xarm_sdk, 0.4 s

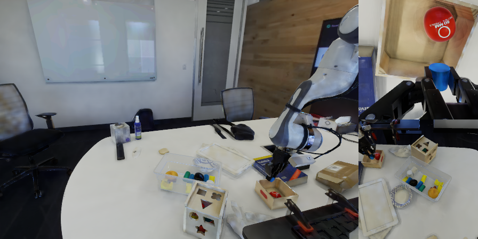R 427 -51 103, 10 13 -99, -11 99 12, 27. Camera -149 614 669, 89 -29 -34, -30 -95 2
arm.set_servo_cartesian([426.5, -50.6, 102.6, 173.2, 6.4, -174.2])
arm.set_gripper_position(254)

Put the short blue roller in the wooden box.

arm.set_servo_cartesian([431.2, -49.3, 65.6, 173.3, 5.3, -174.6])
arm.set_gripper_position(0)
